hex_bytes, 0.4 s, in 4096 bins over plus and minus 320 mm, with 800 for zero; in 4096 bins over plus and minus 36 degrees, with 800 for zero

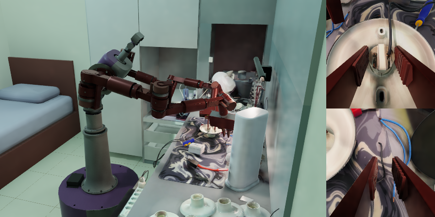R 362 697 1476, 23 89 38, 86 -1 -50, 18. L 292 697 1574, -15 70 -70, -98 0 21, 33. Base. Camera 754, 0 34 94, 100 0 0

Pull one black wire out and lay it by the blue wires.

7F681E78F7F87FC7FFCCB800800800800800800FFF800800800
